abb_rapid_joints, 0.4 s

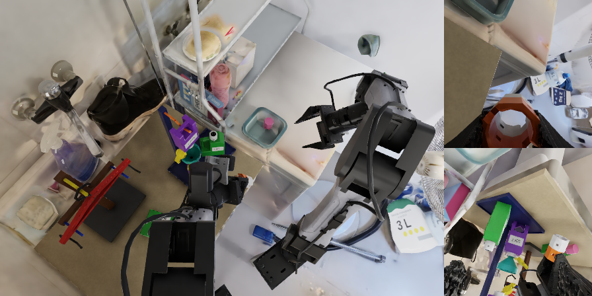R joints -63 110 78 -75 -36 38, 223 -356 264, 41 49 -77, -90 36 -26, 70. L joints -37 107 35 23 37 -10, 232 -152 181, 5 -80 -60, -67 -47 57, 32. Camera 71 30 987, 32 -23 -92, -58 -81 0
T_ROB_R: MoveAbsJ [-62.7,110.5,77.6,-74.7,-36.3,37.7], vmax, fine, tool0;
T_ROB_R: g_MoveTo 69.8;
T_ROB_L: MoveAbsJ [-36.5,107.3,34.9,23.4,37.2,-10.3], vmax, fine, tool0;
T_ROB_L: g_MoveTo 32.5;

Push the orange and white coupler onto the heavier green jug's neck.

T_ROB_R: MoveAbsJ [-59.5,114.4,66.6,-84.4,-45.8,35.9], vmax, fine, tool0;
T_ROB_R: g_MoveTo 70.5;
T_ROB_L: MoveAbsJ [-28.4,101.6,22.3,38.8,51.1,-28.4], vmax, fine, tool0;
T_ROB_L: g_MoveTo 0.0;
